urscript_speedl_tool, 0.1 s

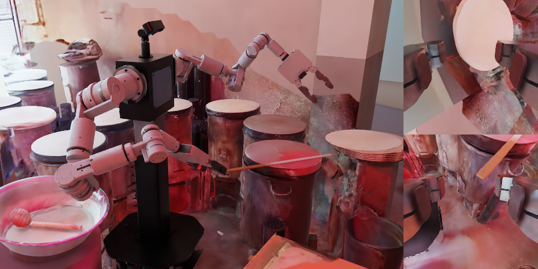R 50 736 1553, 53 61 58, 79 -10 -61, 101. L 667 505 2037, 73 64 -23, -61 77 19, 101. Camera 1569, 0 34 94, 100 0 0

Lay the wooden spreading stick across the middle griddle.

speedl(in_tool([0.157, 0.169, 0.155, -0.52, 0.44, 0.59]), a=5) # right
rq_move(1) # right
speedl(in_tool([0.000, 0.000, 0.000, 0.00, 0.00, 0.00]), a=5) # left
rq_move(2) # left
